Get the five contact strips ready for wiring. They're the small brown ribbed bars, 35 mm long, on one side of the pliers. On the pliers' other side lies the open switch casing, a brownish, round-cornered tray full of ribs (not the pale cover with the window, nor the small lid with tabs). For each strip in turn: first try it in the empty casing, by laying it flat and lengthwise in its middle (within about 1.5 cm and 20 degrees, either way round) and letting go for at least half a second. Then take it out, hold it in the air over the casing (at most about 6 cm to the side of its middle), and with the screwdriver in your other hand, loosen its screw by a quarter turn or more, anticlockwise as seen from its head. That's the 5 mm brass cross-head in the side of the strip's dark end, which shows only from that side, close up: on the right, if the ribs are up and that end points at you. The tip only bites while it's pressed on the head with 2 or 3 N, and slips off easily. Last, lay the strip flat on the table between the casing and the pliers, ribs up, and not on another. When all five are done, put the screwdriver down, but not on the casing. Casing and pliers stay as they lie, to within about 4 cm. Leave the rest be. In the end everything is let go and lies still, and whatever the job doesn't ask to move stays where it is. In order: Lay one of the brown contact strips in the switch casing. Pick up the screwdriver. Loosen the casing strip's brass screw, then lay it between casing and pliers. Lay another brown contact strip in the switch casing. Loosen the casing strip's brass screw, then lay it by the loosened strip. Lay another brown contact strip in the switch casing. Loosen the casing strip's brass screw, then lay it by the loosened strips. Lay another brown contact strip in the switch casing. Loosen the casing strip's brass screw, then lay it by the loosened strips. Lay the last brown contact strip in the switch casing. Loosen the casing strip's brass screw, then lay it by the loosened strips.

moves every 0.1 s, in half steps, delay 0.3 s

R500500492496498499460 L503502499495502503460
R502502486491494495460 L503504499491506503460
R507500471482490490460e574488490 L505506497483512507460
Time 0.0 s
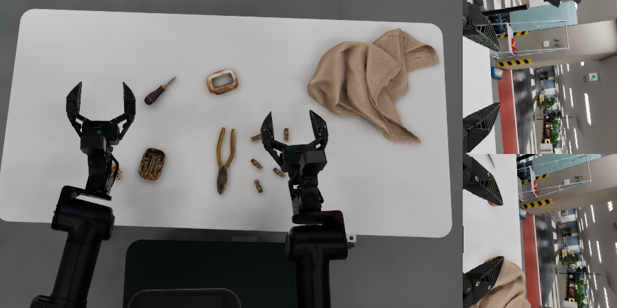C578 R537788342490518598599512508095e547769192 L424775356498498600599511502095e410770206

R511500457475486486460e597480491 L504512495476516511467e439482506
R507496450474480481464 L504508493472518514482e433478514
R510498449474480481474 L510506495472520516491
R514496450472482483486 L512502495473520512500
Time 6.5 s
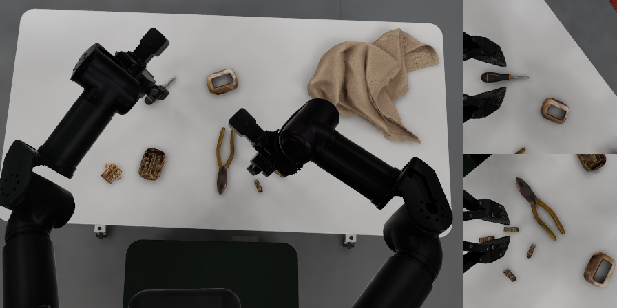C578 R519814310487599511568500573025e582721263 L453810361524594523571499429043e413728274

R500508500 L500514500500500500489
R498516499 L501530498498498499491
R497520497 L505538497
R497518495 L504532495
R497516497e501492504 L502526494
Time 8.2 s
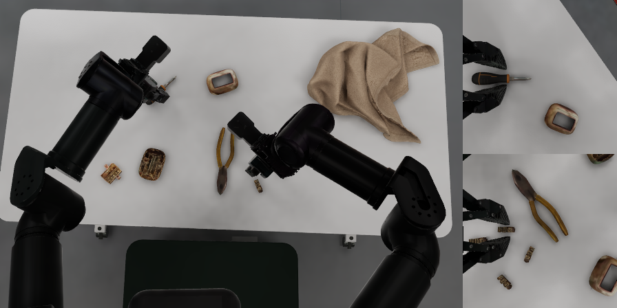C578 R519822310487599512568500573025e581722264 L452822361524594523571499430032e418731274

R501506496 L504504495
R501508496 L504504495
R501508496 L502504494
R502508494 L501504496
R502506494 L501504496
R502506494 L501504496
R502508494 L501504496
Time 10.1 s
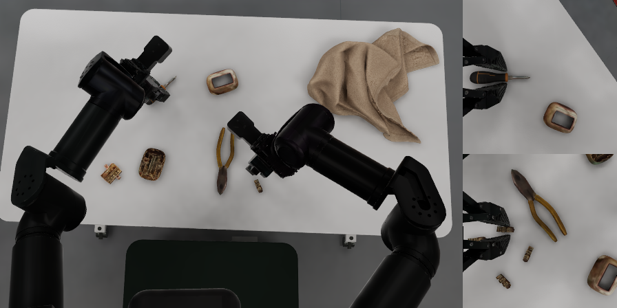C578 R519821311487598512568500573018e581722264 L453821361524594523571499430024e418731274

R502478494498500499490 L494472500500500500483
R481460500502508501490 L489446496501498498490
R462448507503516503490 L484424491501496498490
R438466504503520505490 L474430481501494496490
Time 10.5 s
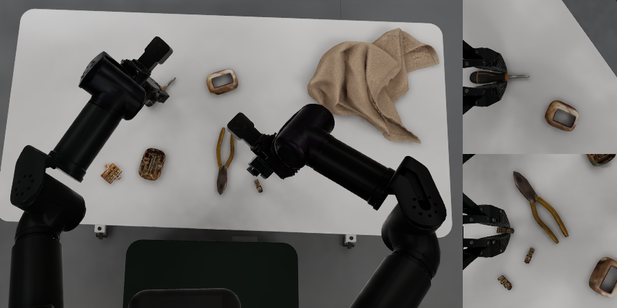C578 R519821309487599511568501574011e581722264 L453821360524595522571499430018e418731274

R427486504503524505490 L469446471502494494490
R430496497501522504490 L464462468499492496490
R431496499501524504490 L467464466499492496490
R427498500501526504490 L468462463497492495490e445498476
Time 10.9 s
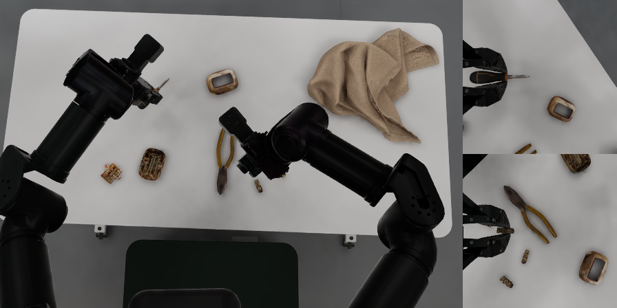C578 R511813310488598514576500565011e579722265 L449811354524595520573496432018e408730272

R425500497500524506490 L461466463497492495490e445494476
R425498497500524506490 L458464466499492496490
R425496497501526504490 L460464462499490496490
R426496496501524504490 L461466463499490496490
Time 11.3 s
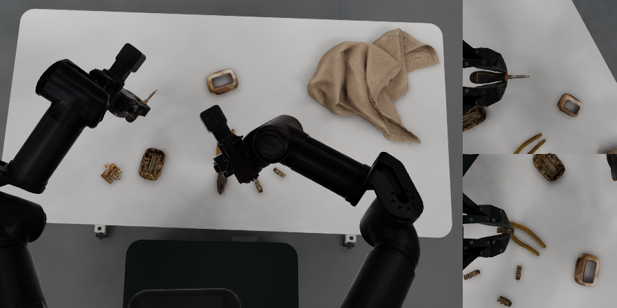C578 R499813310488598517586501551011e573727266 L444806345526595518576491436018e398732267

R426498496500524506490 L456466465499490497490
R425498497500526506490 L455466463499490497490
R426498496501524504490 L454464467499492497490
R424496495501524504490 L461466463499490497490
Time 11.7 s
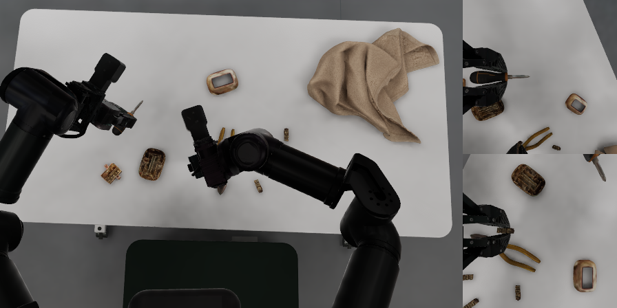C578 R483813310489597521594504533011e563733267 L435801334529594516580486442018e387730261

R423496497500526506490 L471466457499490496490
R426496496500526506490 L473466458497490495490
R428500496501524504490e440502504 L479464454497490497490e455470463
R425502497501524504490e435496507 L485464449497488497490e451462457
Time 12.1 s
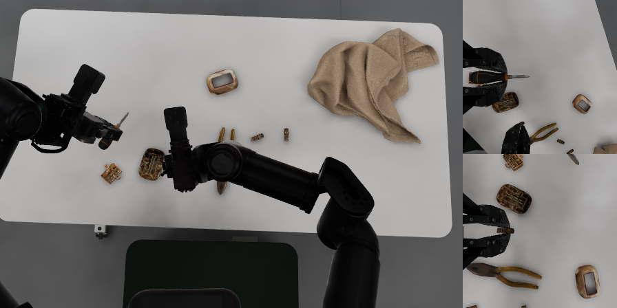C578 R468812310490597524599506515011e553738267 L429795324530594515583481448018e377726254

R439502500501520503490 L485470453497490497490
R459514498499514502490 L488470452497490497490
R473526498500510500490 L492466445497488497490
R482528498500506500490e476494503 L491470449496490499490e463454453
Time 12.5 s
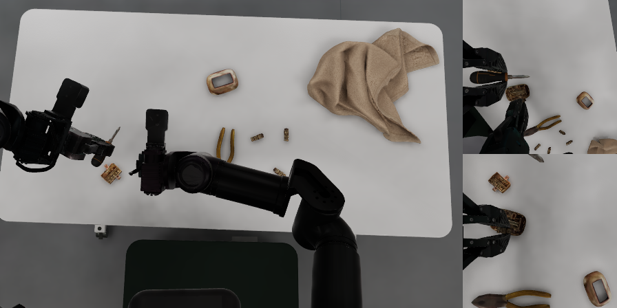C578 R456812309491596526600510498011e542740267 L427789314533593513586476454018e369722247

R488520498e487488508 L492474451497492497490e468456456
R501512504 L494472458499492497490
R501508503 L494476465499494497490
R497506501 L496480474498496499490
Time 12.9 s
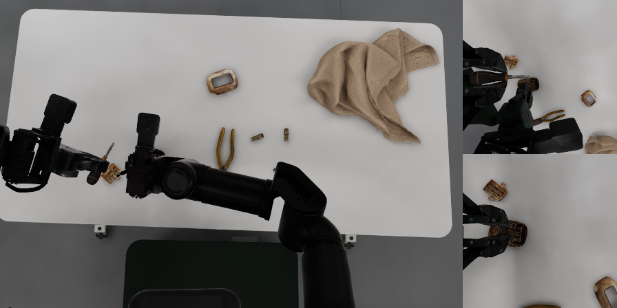C578 R449817309492596526599511491011e534740266 L425783302535593512588471463018e361714237

R497506501 L496484480498496499490
Re499486510 L496486486501496498490
Re500484513 L495488488
L499486491502498501490
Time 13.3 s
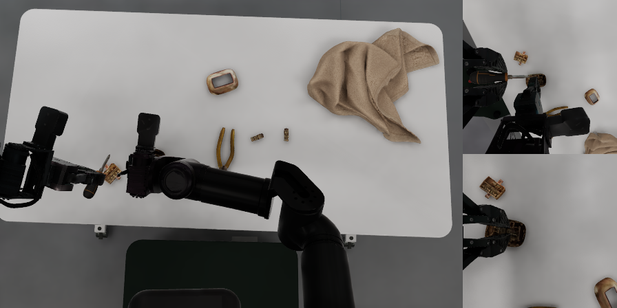C578 R449819309493596527599510491011e534740267 L425780295537592511589469467018e357710231

L500486492501498498490
L498488493501496498490
L496488492
L497490495
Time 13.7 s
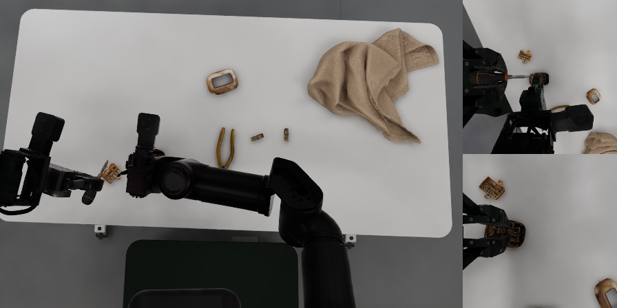C578 R449819310492596527599511491011e534738268 L425778291537592511589468469018e356707228

R501502498500502500514e500486508 L497492501
R501502498500500500509e501486511 L499492504
R501500498501498498507 L501492504
L501492504
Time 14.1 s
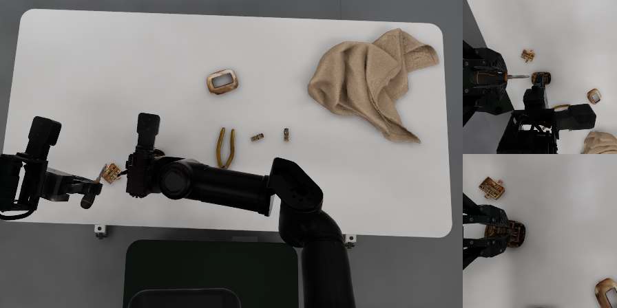C578 R449819310492596527599511490012e534738268 L424777289538592510590467470018e355705225

L500494506
L498496506
L499496504
hold
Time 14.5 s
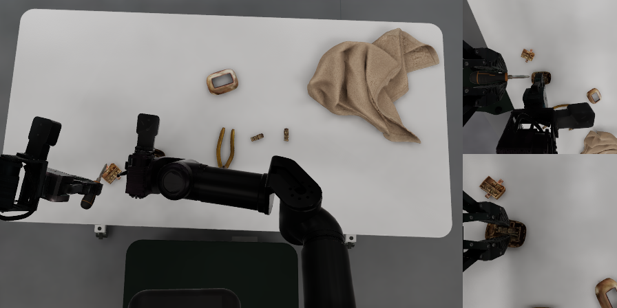C578 R449819309493596527599510491019e534736269 L425777288538592510589467470018e355705225

hold
hold
hold
R500502500
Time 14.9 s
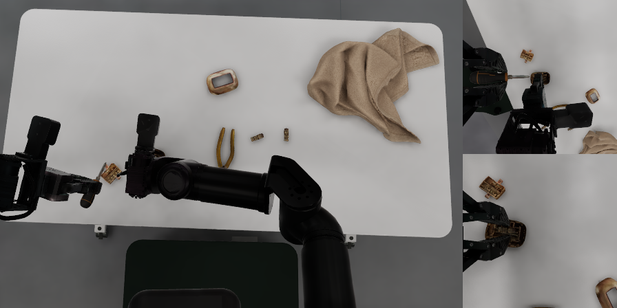C578 R449819309493596527599510490019e534736269 L424776289538592511590467470018e355705225

R499502497
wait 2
R501502498500500500481
R501502498500500500481
R499502496500500500487
R501502496500500500489
R501502496500500500489
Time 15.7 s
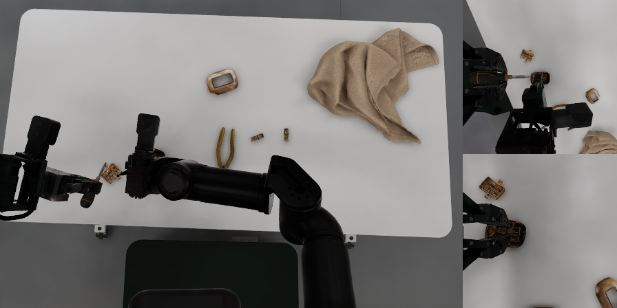C578 R449819309493596527599510490013e533736269 L424776289538592511590467470018e355705225

R503502499498500499489
hold
hold
R503488499
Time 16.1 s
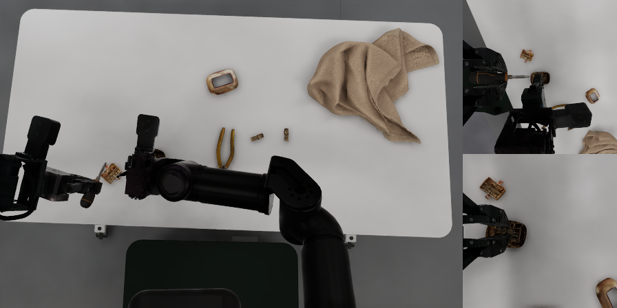C578 R448819309493596527599511490012e534736269 L424776289538592511590467470018e355705225

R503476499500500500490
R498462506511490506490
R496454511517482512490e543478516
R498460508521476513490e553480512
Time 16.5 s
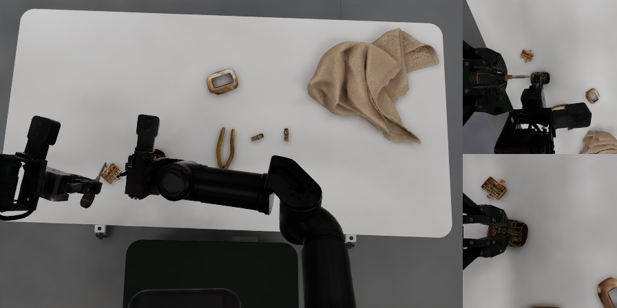C578 R449819308493596526599510490012e535736269 L424776289538592511590467470018e355705225

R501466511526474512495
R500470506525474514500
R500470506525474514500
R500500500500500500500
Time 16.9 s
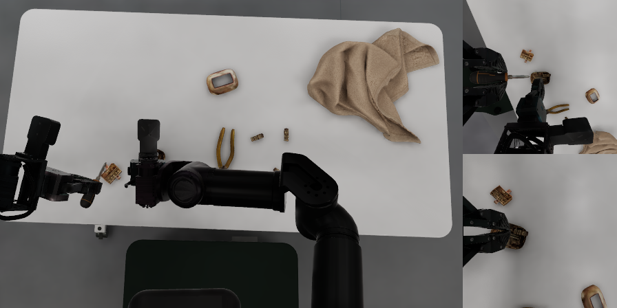C578 R448812309484593534599516503000e541733271 L424776289538592511590467470018e355705225

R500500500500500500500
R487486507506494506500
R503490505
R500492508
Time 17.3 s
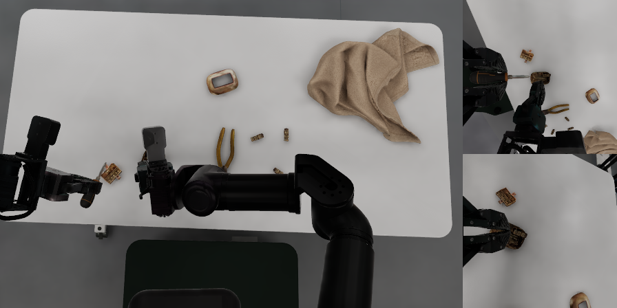C578 R448810308473587541596521518000e549733271 L424776289538592511590467470018e355705225

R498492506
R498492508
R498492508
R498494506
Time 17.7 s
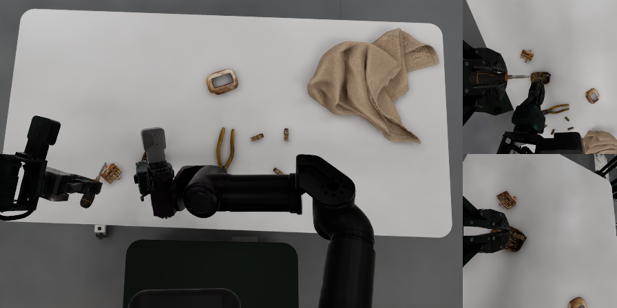C578 R447810308471586541595523520000e549733271 L424776289538592511590467470018e355705225

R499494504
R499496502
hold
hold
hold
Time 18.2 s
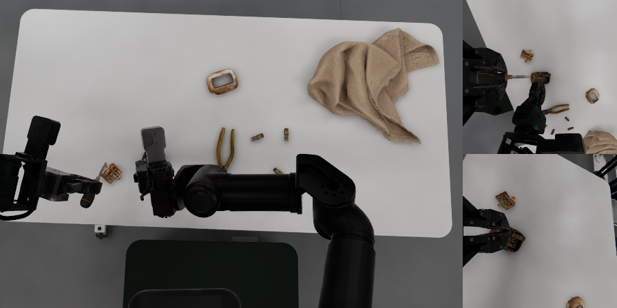C578 R447809309471586542595523520000e549732271 L424776289538592511590467470018e355705225

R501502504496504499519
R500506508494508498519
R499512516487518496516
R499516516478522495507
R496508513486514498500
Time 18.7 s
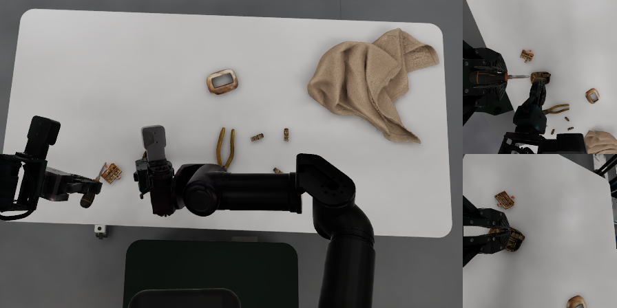C578 R448809309472587541596523518007e548732271 L424776289538592511590467470018e355705225

R496506511490512497500
R498510508487514496500
R496510511486514498500
R498510512488514498500
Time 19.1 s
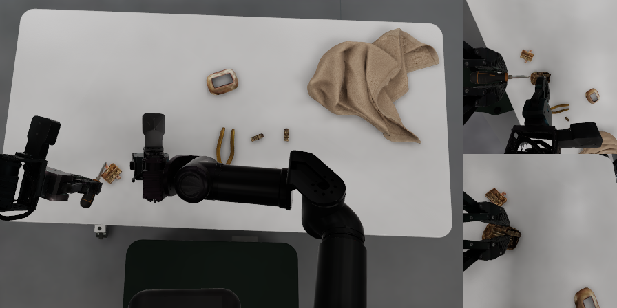C578 R448811313479591535598521504018e543732272 L424776289538592511590467470018e355705225

R498506506494508498500
R497506503494506498500
R498510506490510497500
R498508506490510497500
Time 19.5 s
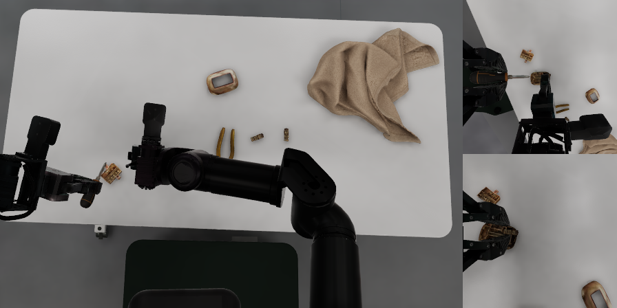C578 R448813315484594529598519493019e539732272 L424776289538592511590467470018e355705225

R496502501496504501500
R497502497
R499502496
hold
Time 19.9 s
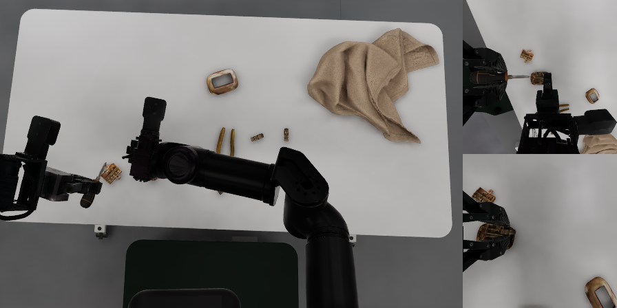C578 R448814316487596525598517486019e535732272 L424776289538592511590467470018e355705225

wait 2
R499506497
R499510497
R499518497
R499520497
R499518496
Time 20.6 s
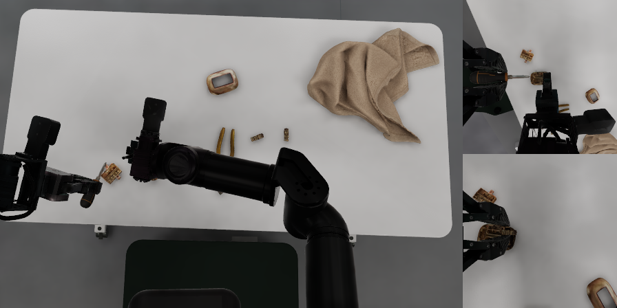C578 R448814316486596525597518486019e535733271 L424776289538592511590467470018e355705225

R499514497
R497514497
R499510497
R499512497
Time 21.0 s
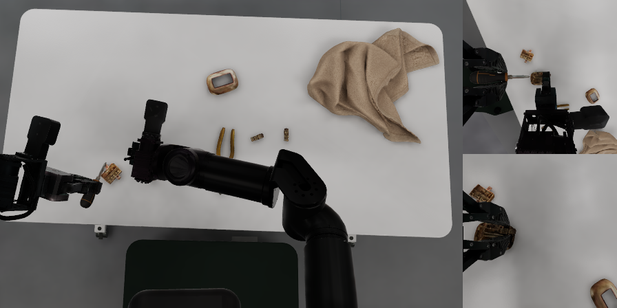C578 R448818316486596525597518486019e535734271 L424776289538592511590467470018e355705225

R499514497
R501514496
R504514495
R504514493
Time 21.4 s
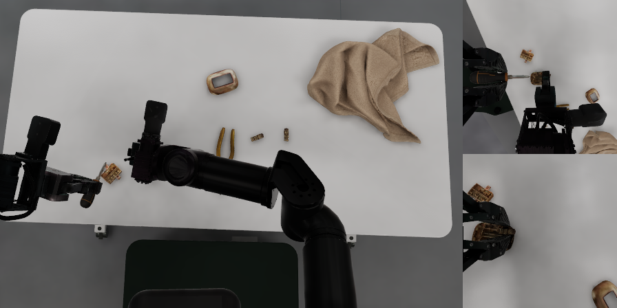C578 R447819316486596526597518486019e534734270 L424776289538592511590467470018e355705225

R504514493
R504514493
R504514493
R504514493
R504514493
R504514493
R504514493
R504514493
R504514493
R504514493
R504514493
R504514493
R506510494
R506506494
R504504493
R504504493
R504504493497500497480
R504504495499500497480
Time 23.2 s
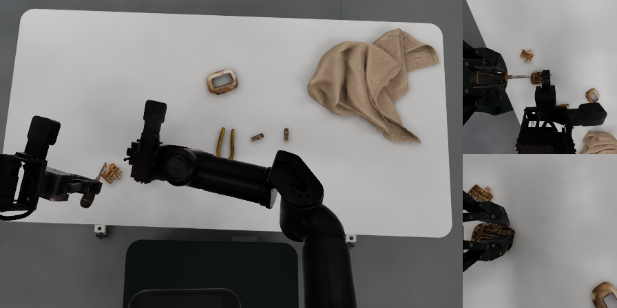C578 R447819316485596526597519486020e534734270 L424776289538592511590467470018e355705225

R501504496498498499487
R499504496500498500489
R501504496500500500489
R501504496498500499489
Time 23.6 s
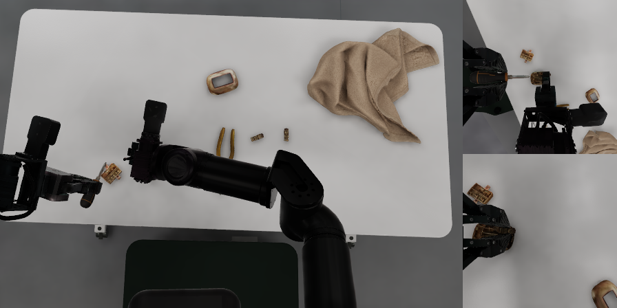C578 R447819316487596525598517486012e534734270 L424776289538592511590467470018e355705225

R501504496
R501504496
R501504496
R501504496
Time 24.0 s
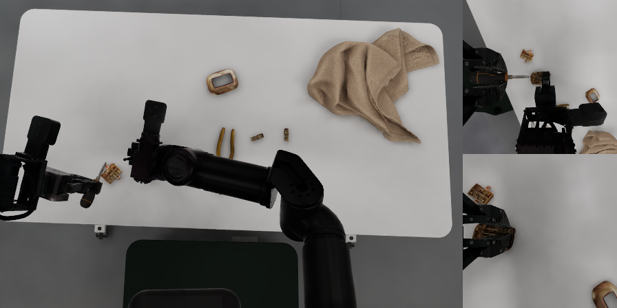C578 R447819316486596525597518486012e534734270 L424776289538592511590467470018e355705225

R501500496
R501496496
R504494487501496496490
R507492479502492492490
R507492477504490489490
R505492483504490489490
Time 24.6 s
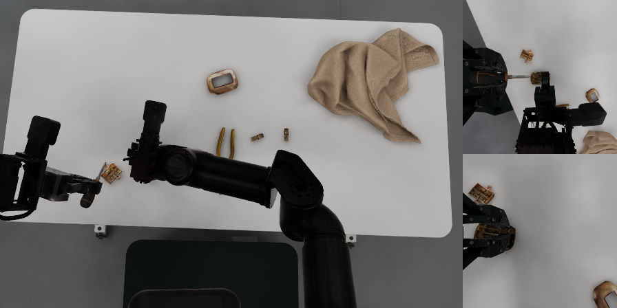C578 R447819315487596524598517486012e534734270 L424776289538592511590467470018e355705225

R501494484502492492490
R498494493503496497490
R500496494503496497490
R500498492504496495490
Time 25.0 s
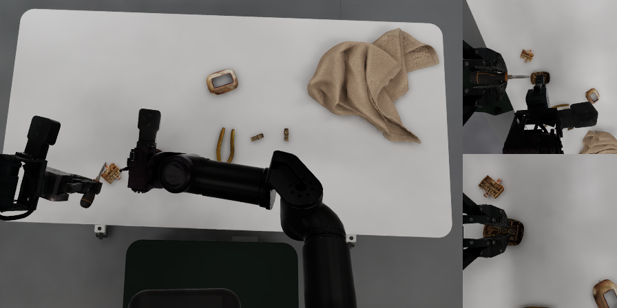C578 R449819310493597525599509493012e534733271 L424776289538592511590467470018e355705225

R500498492501494496490
R497500495
R498502499
R499502502502500501514
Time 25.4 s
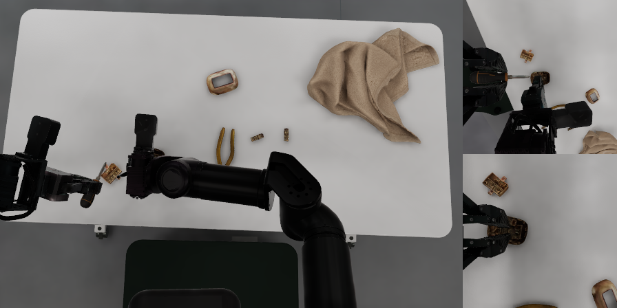C578 R450819308495596526600507495012e533733271 L424776289538592511590467470018e355705225

R499500502502500501509
R499500502500500500507
R501498504
R501498504
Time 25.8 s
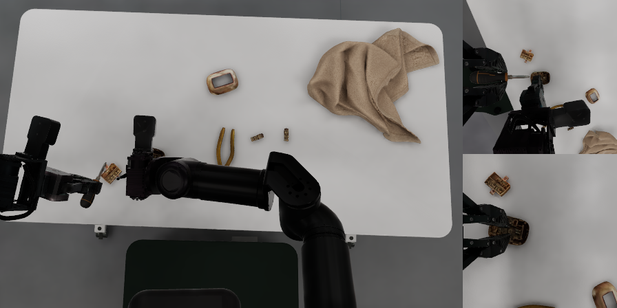C578 R450819308495596526600506497012e533733271 L424776289538592511590467470018e355705225

R499498504
R499498502
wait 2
R499500502
R499502502
R500504500
R500506500
R501506498
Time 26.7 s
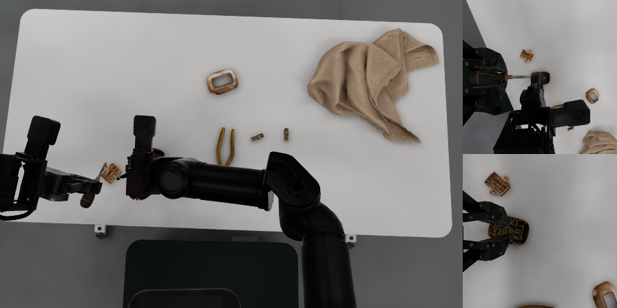C578 R450819308495597526600506497019e533733271 L424776289538592511590467470018e355705225

R501506498
R501506496
R501506496
R501506496e499494504
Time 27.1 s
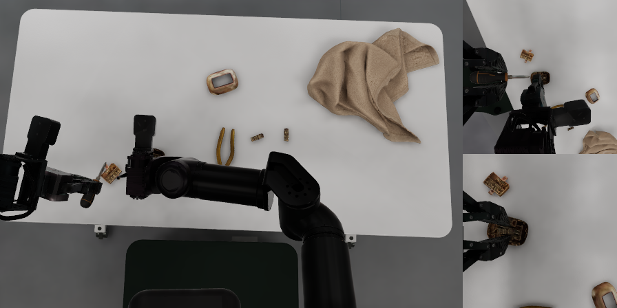C578 R450819308495596526600506497020e533733271 L424776289538592511590467470018e355705225

R501506496e499494504
R501504496
R501504496
R501504496
R501506496
R501506496
